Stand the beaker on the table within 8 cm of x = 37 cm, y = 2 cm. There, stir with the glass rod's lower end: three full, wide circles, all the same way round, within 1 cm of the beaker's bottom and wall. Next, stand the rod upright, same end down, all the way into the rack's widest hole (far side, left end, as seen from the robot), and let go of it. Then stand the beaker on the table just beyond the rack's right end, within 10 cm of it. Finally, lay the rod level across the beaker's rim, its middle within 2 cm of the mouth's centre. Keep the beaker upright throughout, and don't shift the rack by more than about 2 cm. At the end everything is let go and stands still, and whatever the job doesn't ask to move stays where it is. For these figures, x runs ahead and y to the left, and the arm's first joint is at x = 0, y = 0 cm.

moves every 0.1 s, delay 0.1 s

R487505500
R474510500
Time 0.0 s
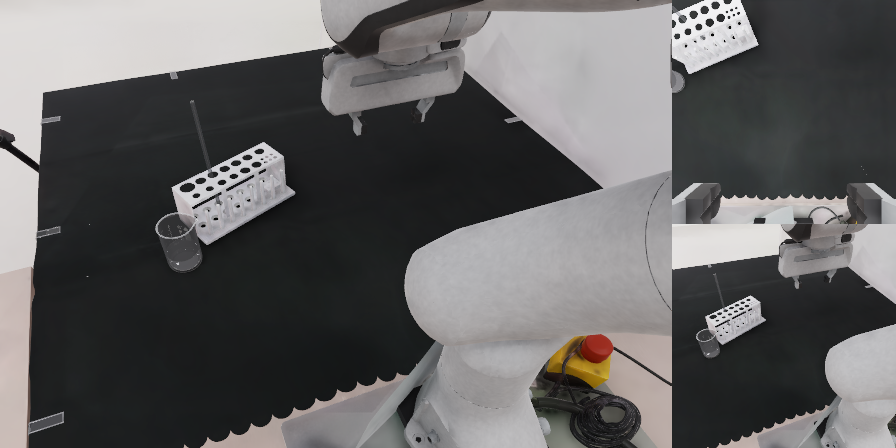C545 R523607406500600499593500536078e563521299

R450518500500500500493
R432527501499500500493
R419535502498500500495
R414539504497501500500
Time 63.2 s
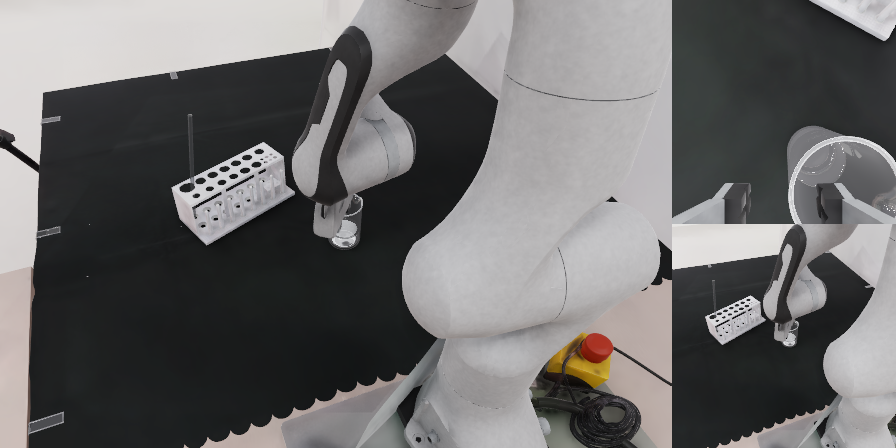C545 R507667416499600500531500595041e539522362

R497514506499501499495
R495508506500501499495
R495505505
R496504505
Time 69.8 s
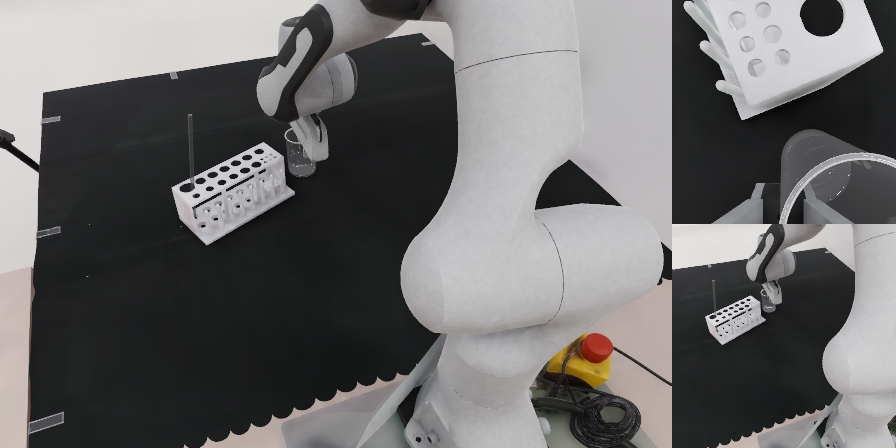C545 R488671474500600500463500593004e534547393

R502500500
R503500498
R503500498
R503500498
R503500498
R503500498
R502500498499500500537
R502500498499500500537
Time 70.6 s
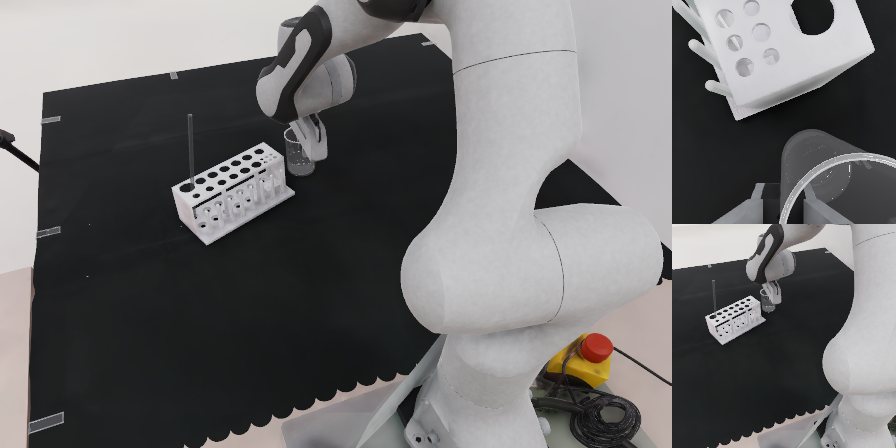C545 R488671474500600501464500593014e534548393

R502500497499500500526
R500500497
R500499497
R500499498
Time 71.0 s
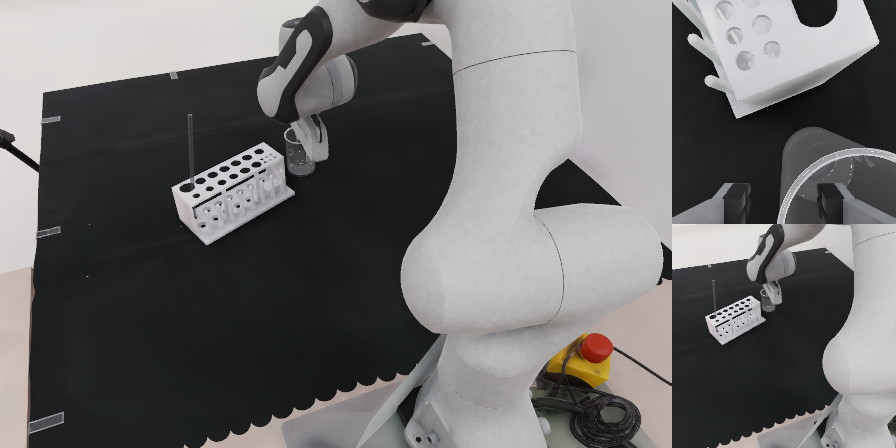C545 R488671474501600500464500593039e534548393

R500498498
R499498498
R499498498
R499484499
R499470499
R497446498
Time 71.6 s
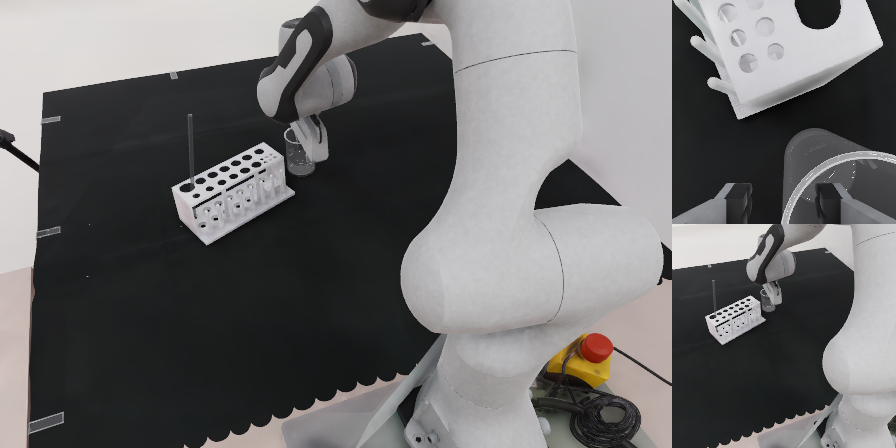C545 R488670474501600499464501593039e534546392

R495426496501500498500
R483416487502501492500
R472414478504502488500
R457424467506503481500
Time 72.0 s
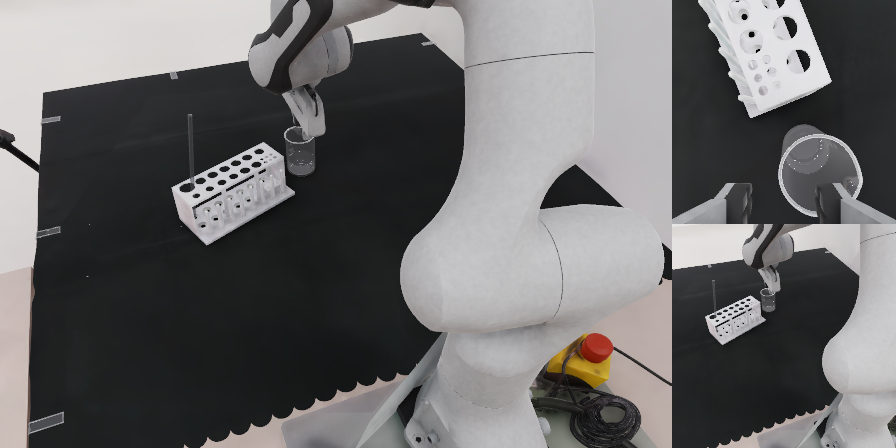C545 R485650473506600500464502593039e533539385

R446436461508503477500
R439446460508503474500
R438452463509504474500
R437457467509504475500
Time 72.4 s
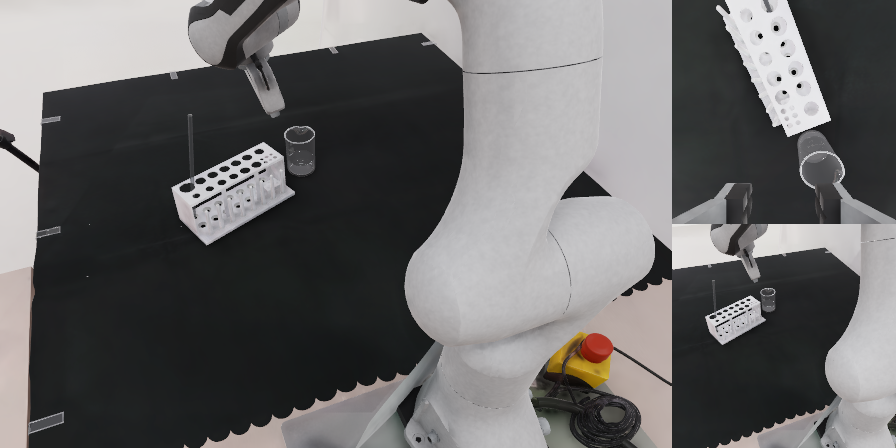C545 R468632459531595506467505594039e526533375

R437460470509504477500
R439470474507503482500
R441481479505503486500
R451493486503502491500
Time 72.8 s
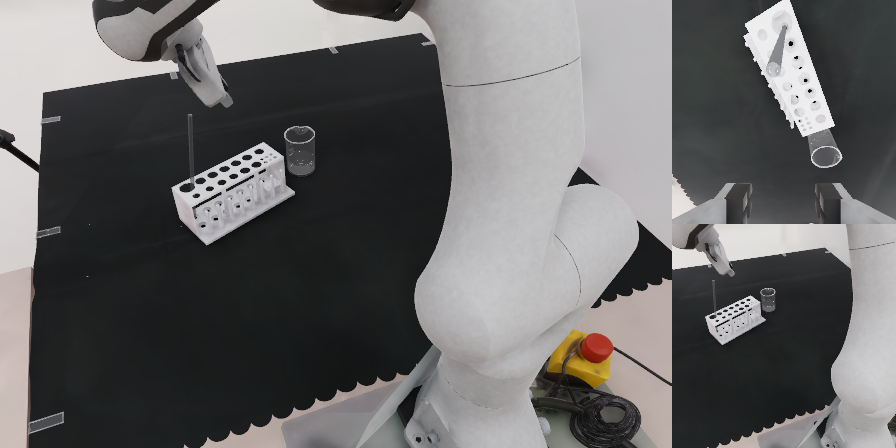C545 R452619446550586512470504595039e515535370

R459500492502502495500
R473504500502501497500
R484503504
R490501505
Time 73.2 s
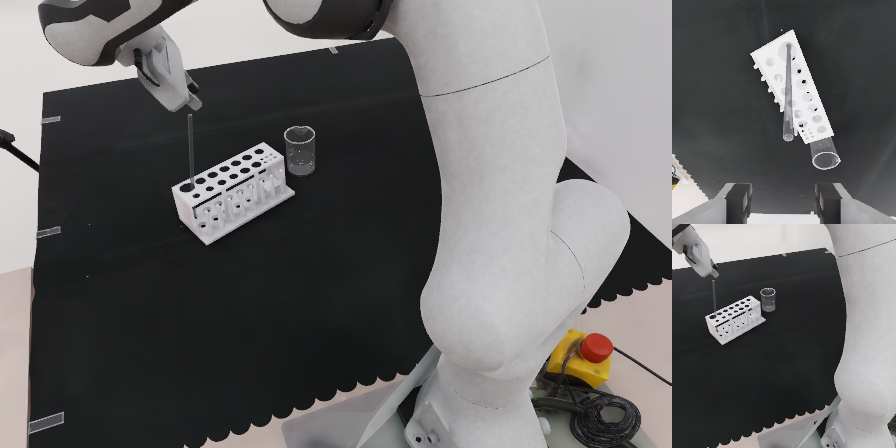C545 R443619443553584512471505595039e509539371

R493500504
R493499503
R492499502
R493500501
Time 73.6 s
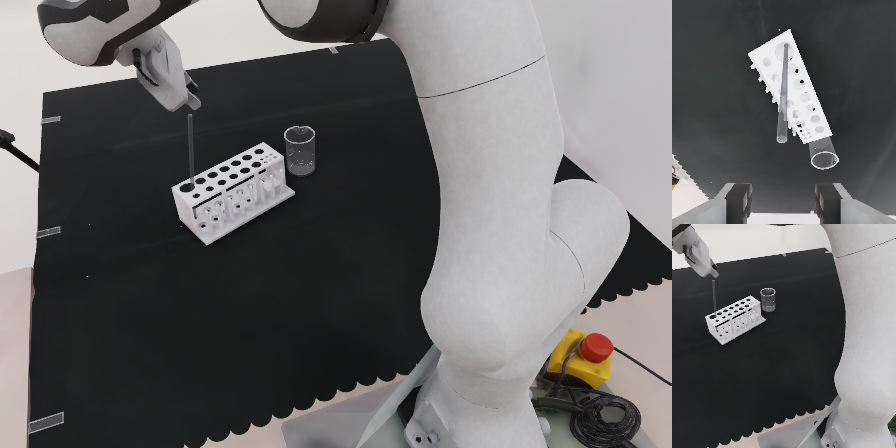C545 R443619444554583512471504596039e508541371

R494501500
R496502500
hold
hold
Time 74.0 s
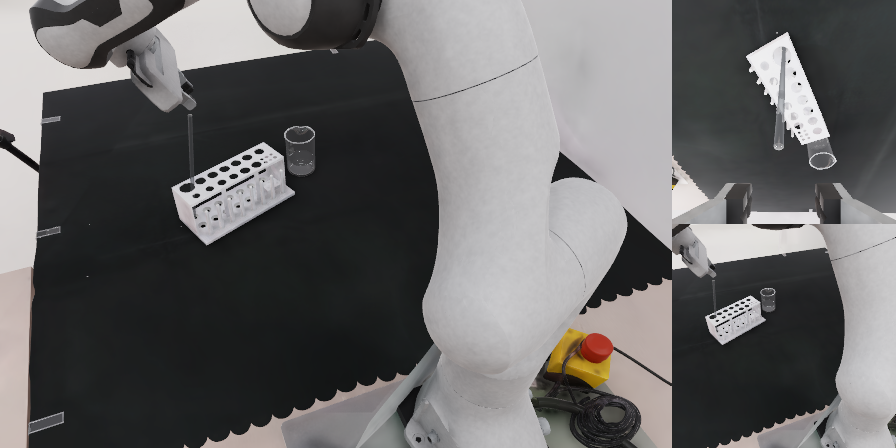C545 R441620444554583513471504596039e507542371

R502499501
R502498500
hold
hold
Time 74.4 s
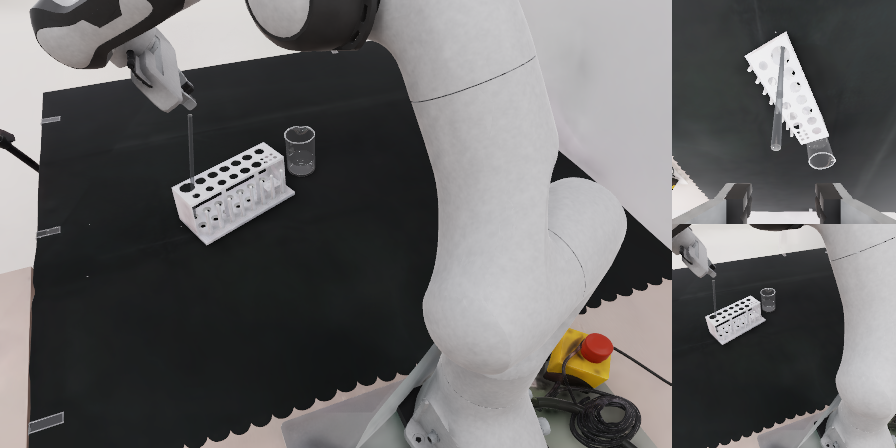C545 R441619444554583513471504596039e506542371

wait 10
R502511496500500502500
R503523494
R502533493500500503500
R500539494501501503500
R497538495501501503500
R495537497
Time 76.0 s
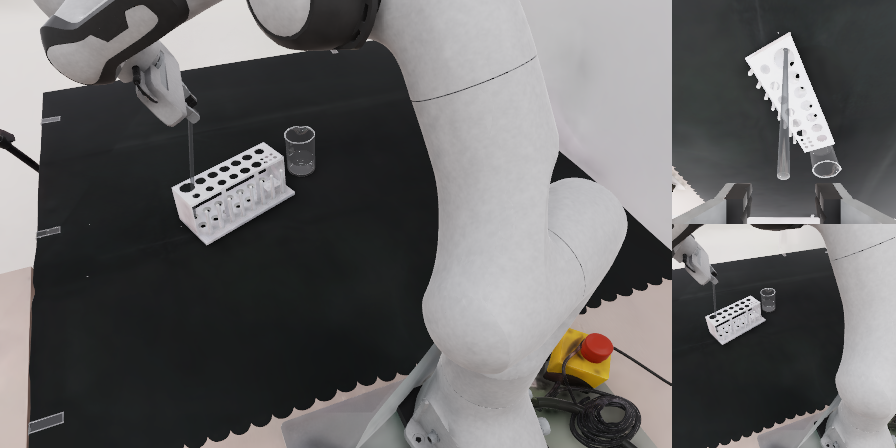C545 R442627442554583513471504596039e506542371

R494528500
R494521502
R494514503
R495511503
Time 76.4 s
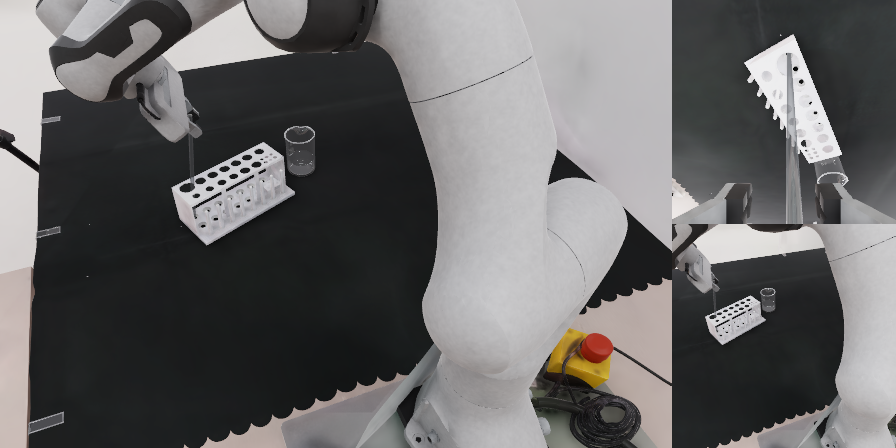C545 R442632441554583513472504596039e506543372

R495510503
R496509503
R497508502
R499505502
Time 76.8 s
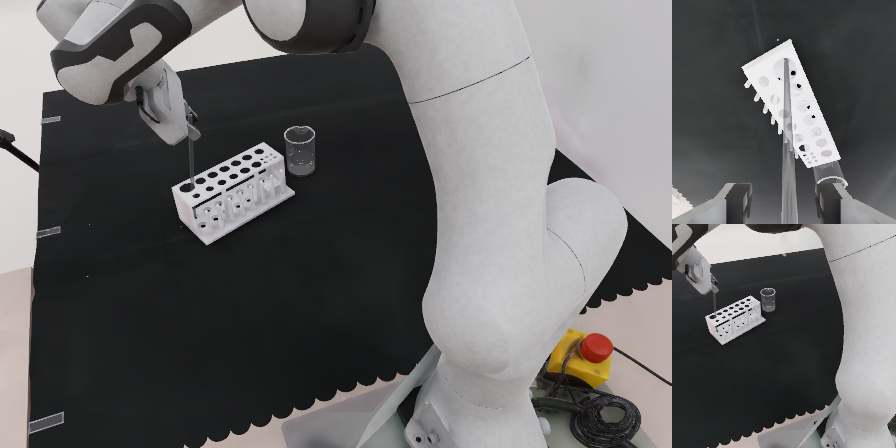C545 R441634441552584513472503596039e506544372

R499501502
R500499502
R500497502
R499497501
